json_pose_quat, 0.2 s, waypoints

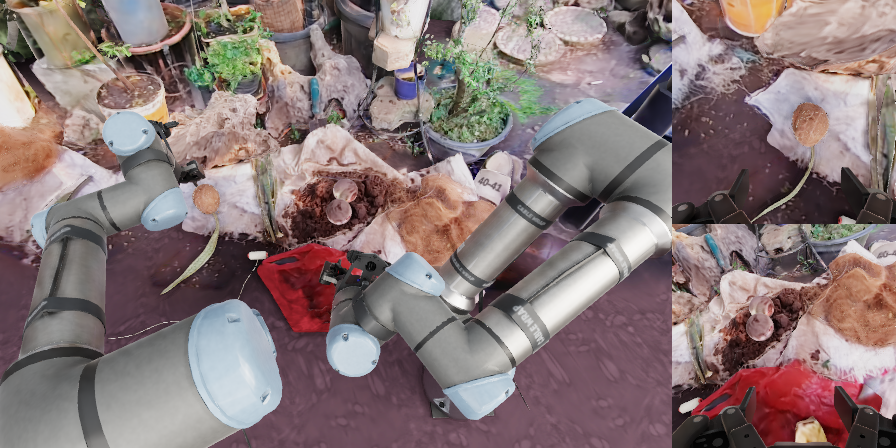R 206 -78 192, 75 -9 -66, -32 -92 -23, 77. L 429 341 223, 37 13 -92, 34 -94 0, 87. Camera -176 -25 942, 56 -2 -83, -4 -100 -1
{"right": {"position": [0.206, -0.078, 0.192], "rotation": [0.038, -0.889, 0.196, -0.412], "gripper": 0.077}, "left": {"position": [0.429, 0.341, 0.223], "rotation": [0.032, -0.965, -0.169, -0.198], "gripper": 0.087}}

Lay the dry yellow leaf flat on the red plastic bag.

{"done": true}
